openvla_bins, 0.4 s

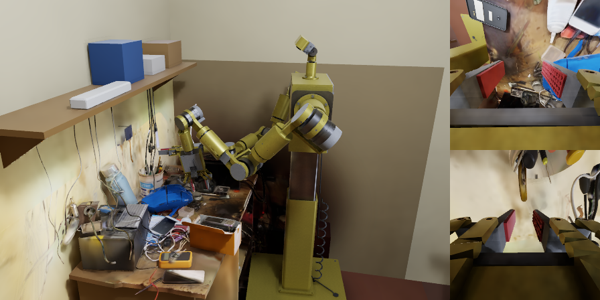R -321 9 2034, -98 8 16, -14 23 -96, 29. L -110 168 1772, 19 80 58, -98 14 12, 60. Camera 928, 0 -94 -34

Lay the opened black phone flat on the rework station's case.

128 128 128 128 128 128 94 142 150 126 128 207 173 190
